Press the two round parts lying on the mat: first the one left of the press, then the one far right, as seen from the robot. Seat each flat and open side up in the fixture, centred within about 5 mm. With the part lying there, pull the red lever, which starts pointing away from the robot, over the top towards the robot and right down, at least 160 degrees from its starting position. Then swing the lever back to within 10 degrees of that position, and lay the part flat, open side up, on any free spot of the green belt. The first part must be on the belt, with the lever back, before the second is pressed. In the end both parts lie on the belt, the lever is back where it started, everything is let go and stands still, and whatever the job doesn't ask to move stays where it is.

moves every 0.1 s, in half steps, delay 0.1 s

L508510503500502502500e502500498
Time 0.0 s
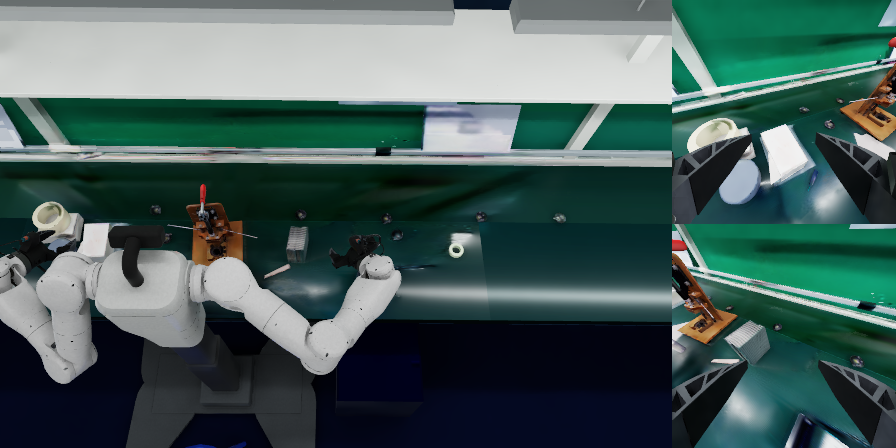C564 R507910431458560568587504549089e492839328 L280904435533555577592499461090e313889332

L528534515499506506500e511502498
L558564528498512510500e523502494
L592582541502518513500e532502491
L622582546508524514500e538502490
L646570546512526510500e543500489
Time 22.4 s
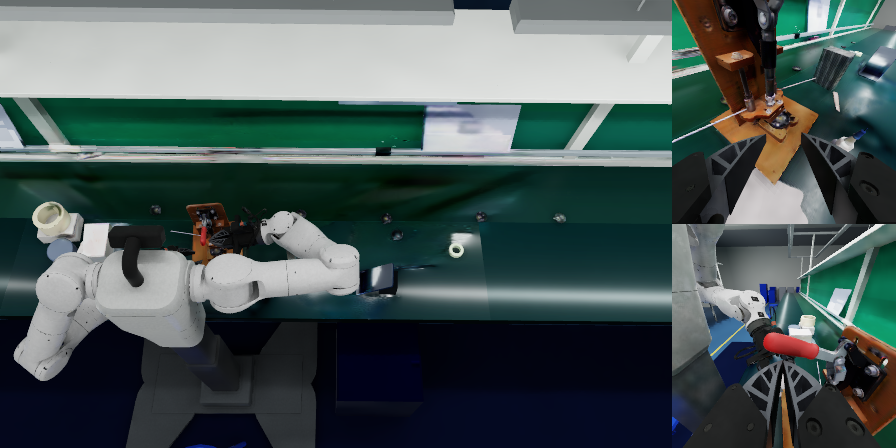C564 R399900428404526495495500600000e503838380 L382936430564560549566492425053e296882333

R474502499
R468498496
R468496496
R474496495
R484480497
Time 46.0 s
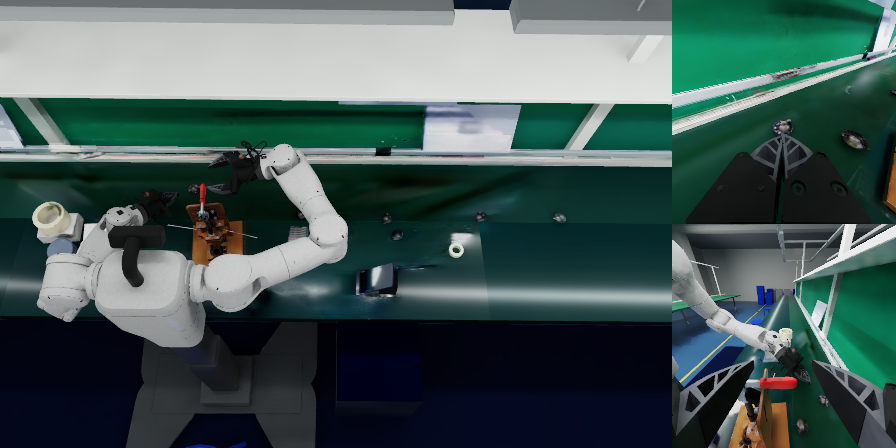C564 R400869469404526496496500600073e495837401 L354944498554546571580500440000e297892377

hold
R501502504498502502500e500502500
R508508522495512505500e500504498
R518518546492524509500e503508494
R537534569486538512500e504512490
R556550587481550513500e504514489
R582570600478560512500e507516485
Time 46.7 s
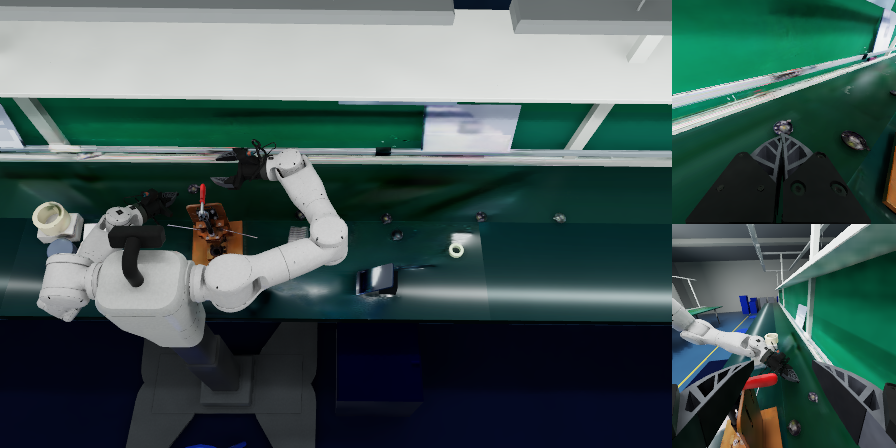C564 R404872480403519515516507598073e496838400 L353943498554545571580500440000e296892377

R611590607474568510500e505518483
R646612605472576507500e507518481
R681634591471582503500e508518477
R714654566468588498500e508518475
R742664534465590494500e508516475
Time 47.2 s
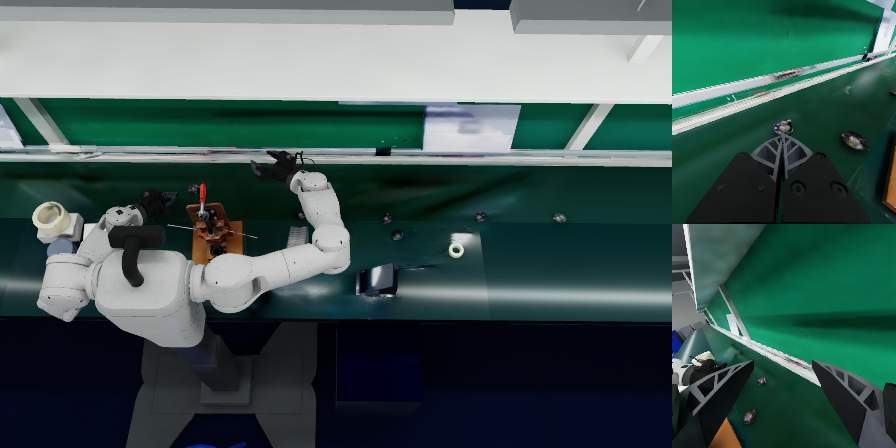C564 R440898507431521569572530563073e497843396 L353943498554545571580500440000e296892377

R763668495463590489500e506514475
R774662453466588484500e506512475
R773650412467584482500e506510475
R761630379467580480500e506510475
R740604359467574478500e506508477
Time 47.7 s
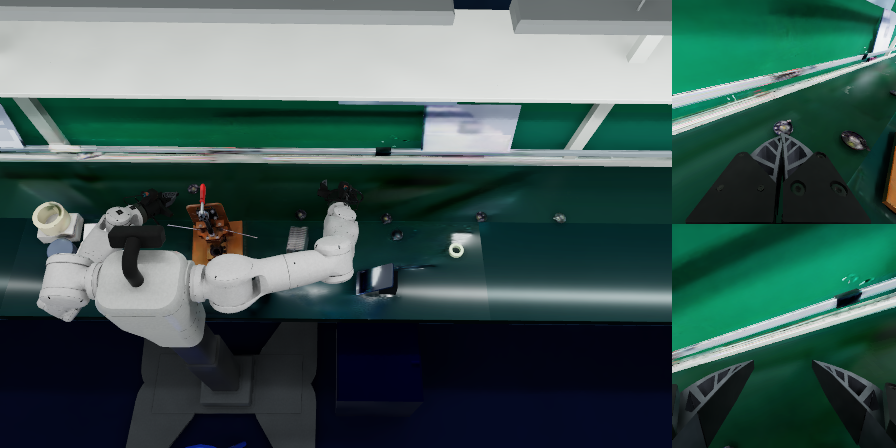C564 R507937499502550587594528482073e499846390 L353943498554545571580500440000e296892377

R709578350471566479500e506506479
R678554355475556479500e505504483
R639536370481546482500e502502486
R599520400486534485500e502502490
R555510439491518492500e501500494
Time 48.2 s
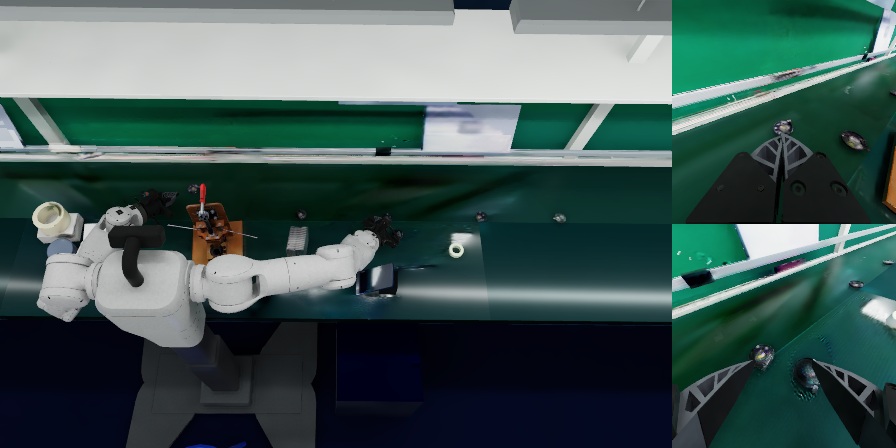C564 R552952466551561561574504433073e500847385 L353943498554545571580500440000e296892377

R523504476496506497500e501500496
R508500491
hold
hold
hold
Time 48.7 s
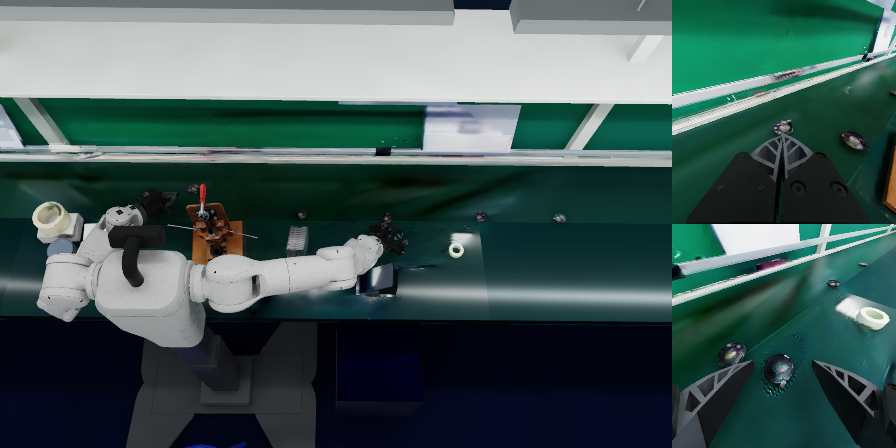C564 R557953460555561556571500430073e500848385 L353943498554545571580500440000e296892377

hold
R499508504498500500492
R498518510500500500492
R497522516500500500488
R500522514500500500492
R502518513500500500493
R505518509
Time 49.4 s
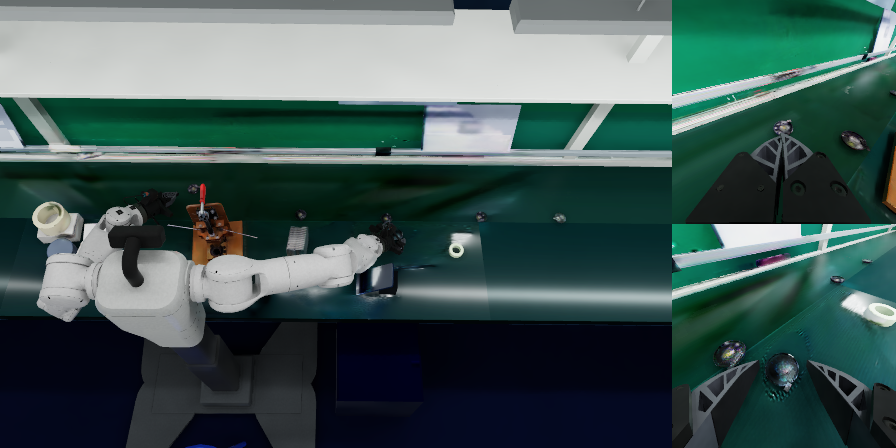C564 R557957462556562556571500429059e498851388 L353943498554545571580500440000e296892377

R503512505500500500493
R500508502500500500494
R500502502500500500475
R498502500500500500477
R498502500500500500487
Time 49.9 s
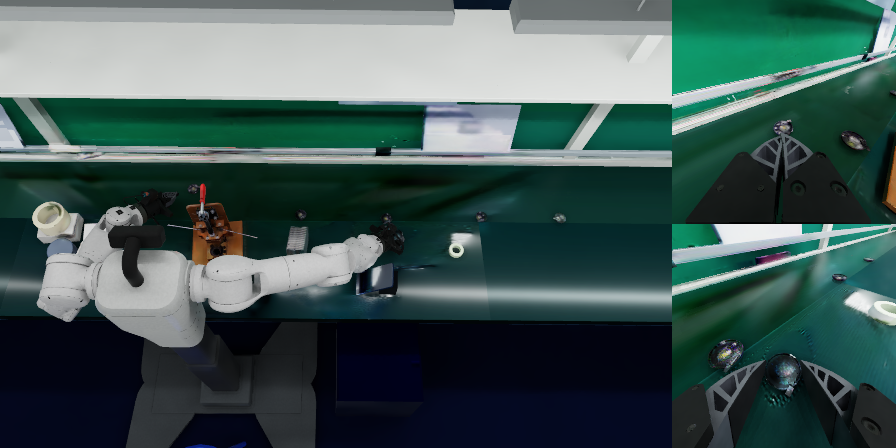C564 R558959463556561556571500429042e497853389 L353943498554545571580500440000e296892377

R498502500500500500489
R498502500500500500489
R498502500500500502489
R496484499500498500490
R492466497
R468440488499486494490
R443428480498474487490
R428424471496470487490
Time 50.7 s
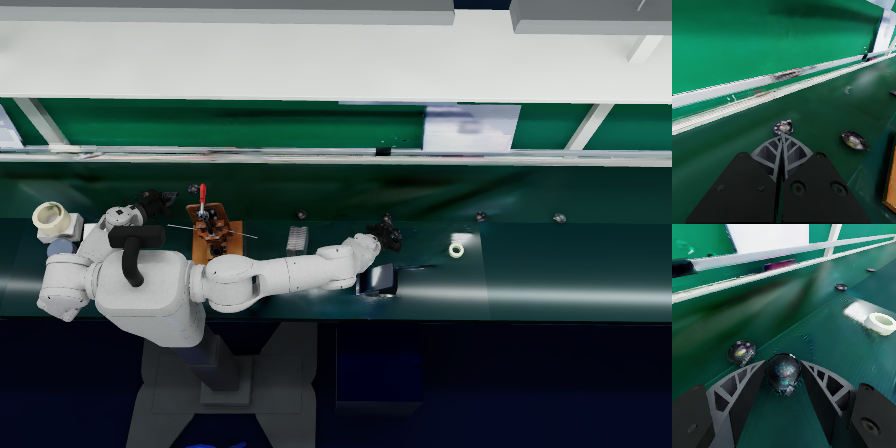C564 R553951462554560559576496435042e500846383 L353943498554545571580500440000e296892377

R424424470496470487490
R422422472496470487490
R422424472496470487490
R423418474498470486490
R423418474498470486490
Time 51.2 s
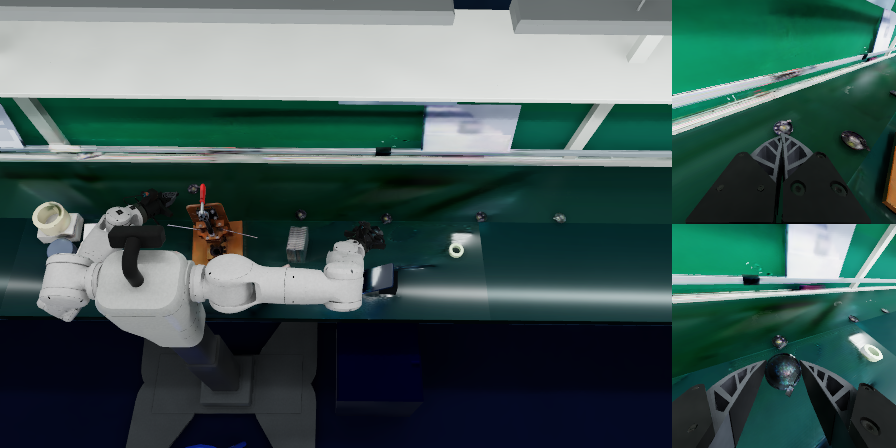C564 R533933455543557570590482460042e504831364 L353943498554545571580500440000e296892377

R420422472498472487490
R418428467496472487490
R419432465496474487490
R421436466498476489490
R436450472499482492490
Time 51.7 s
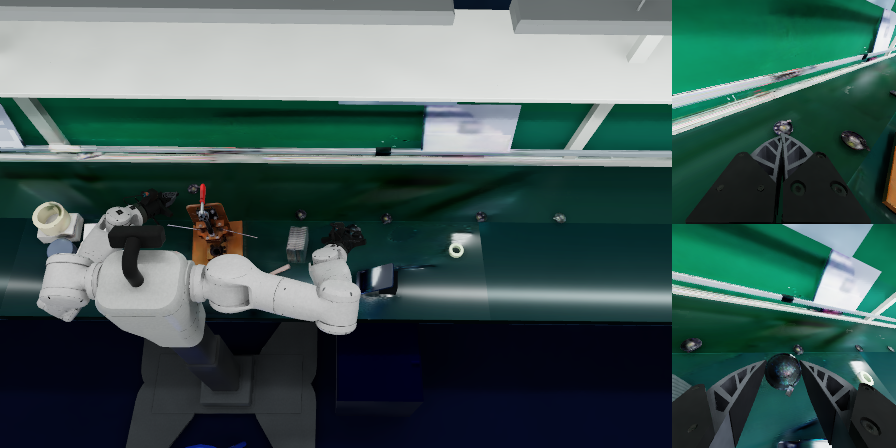C564 R512915447530555578594470485042e501819347 L353943498554545571580500440000e296892377

R453462480499486494490
R477478490499492496490
R494490497
hold
hold
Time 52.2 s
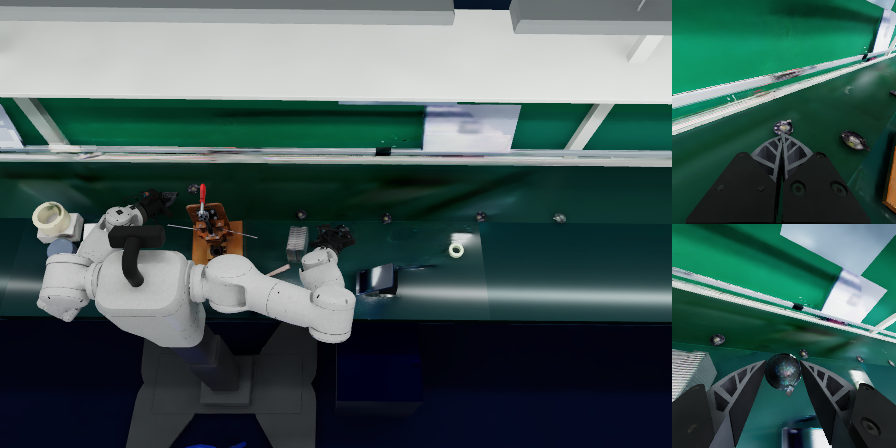C564 R504909444526555580594466493042e498813343 L353943498554545571580500440000e296892377

hold
R406530504494476511490e509508520
R197578481482424535490e528532562
R242564477484438532490e523528553
R197538422485430542490e521540563
R300518438491452527490e513528541
R312502428489456530490e511530539
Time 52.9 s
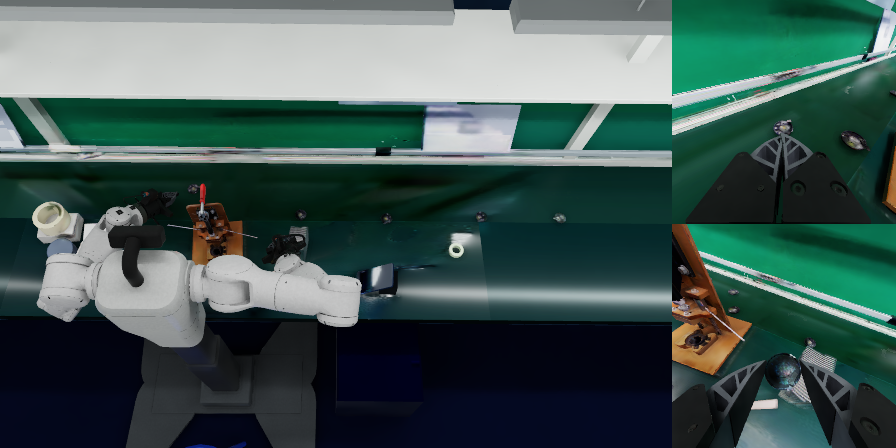C564 R447920436472563573590490543042e502818352 L353943498554545571580500440000e296892377

R415498463496478513490e505514519
R457498480497492508490
hold
hold
hold
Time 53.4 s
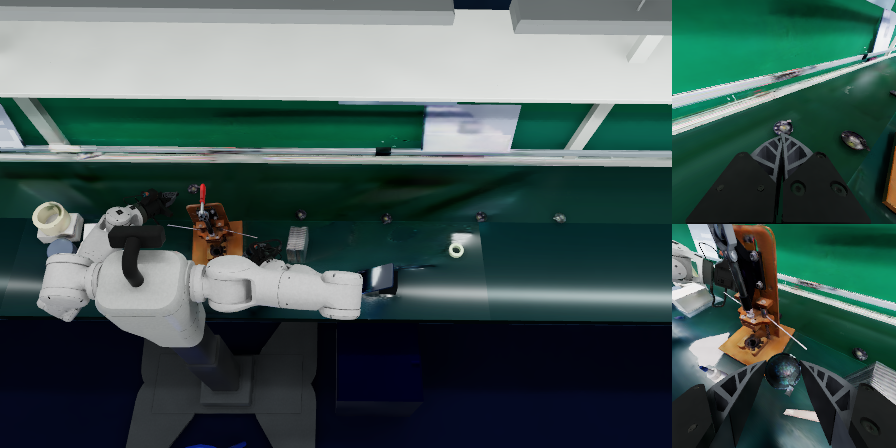C564 R430920429456561566583500555042e503822356 L353943498554545571580500440000e296892377

hold
R498504502e501506506
R490512510500502502490e505520519
R480522521499504504490e508538536
R471534527499506506490e507556552
R458542531497508508490e502570567
R445548533497508508490e496580581
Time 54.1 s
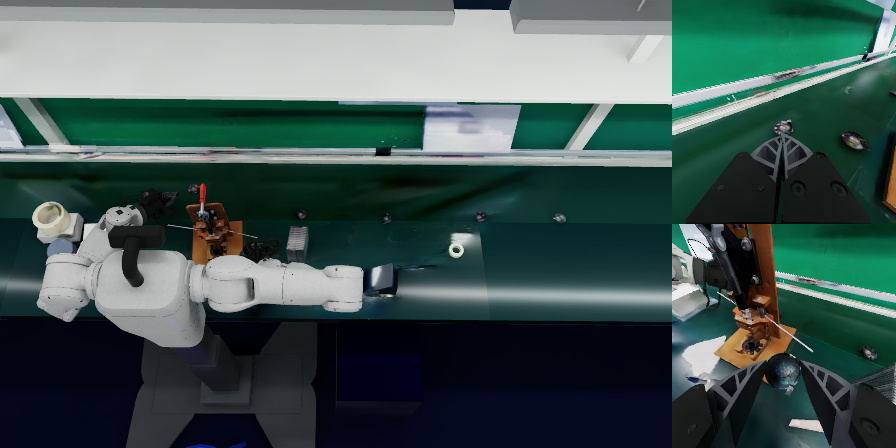C564 R426926433458561567586504551042e504830365 L353943498554545571580500440000e296892377

R433550533497508508490e484586589
R426554530495506505490e473586595
R419552524494504501490e461582597
R417548520494502499490e452576591
R416542514496500499490e447566584
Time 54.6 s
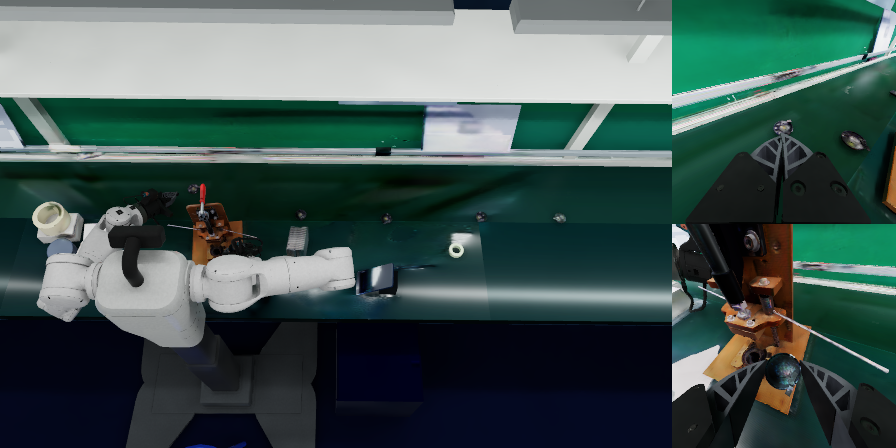C564 R409939440461564567589509544042e498850386 L353943498554545571580500440000e296892377

R425534509496500497490e444554573
R436526507e449542560
R450516505498500498490e458530543
R471510503e473518526
R487502504e490506510
